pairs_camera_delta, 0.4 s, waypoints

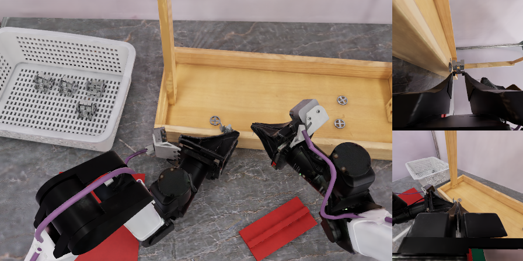R 118 -7 776, -65 -66 37, 76 -58 31, 0. L 72 18 859, 46 -77 43, 2 -48 -88, 31. Camera 841, 0 -47 -88

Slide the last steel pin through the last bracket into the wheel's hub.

R: position x=-14 y=-11 z=+6 rotation rx=+0.0 ry=+0.0 rz=+0.0 grip=-1 | L: position x=+1 y=-1 z=-2 rotation rx=+0.1 ry=+0.4 rz=+0.4 grip=-31
